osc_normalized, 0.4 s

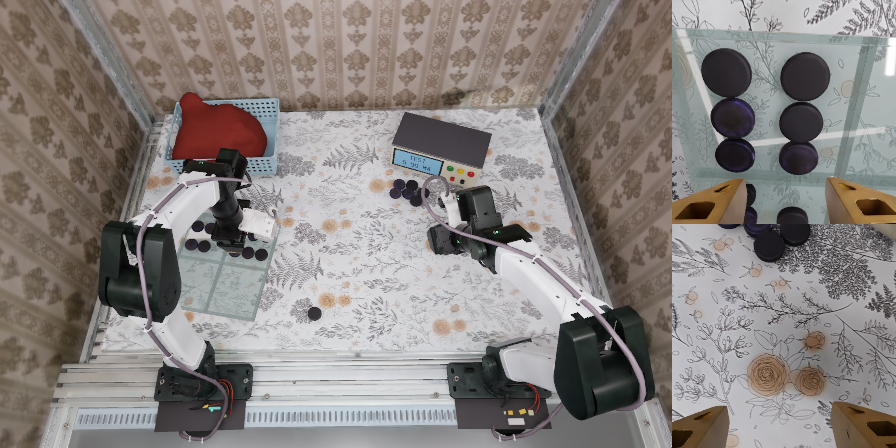R 298 -226 90, 54 14 -83, 26 -96 0, 50. L 310 248 70, 2 0 -100, -99 12 -2, 40. Camera -156 -6 944, 49 3 -87, 0 -100 -4

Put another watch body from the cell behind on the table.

[0.000, 0.000, 0.000, 0.000, 0.000, 0.000, -0.08, 0.283, 0.295, -0.024, -0.005, 0.004, 0.001, 0.13]
